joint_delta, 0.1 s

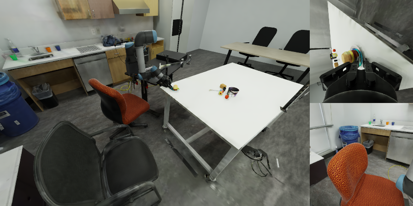R joints -186 -26 105 -212 -60 61, 696 180 828, 63 43 -64, -53 -36 -77, 13. Camera 1599 -573 1545, -66 40 -63, 52 86 0

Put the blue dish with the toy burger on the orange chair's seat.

R500500499500500500487
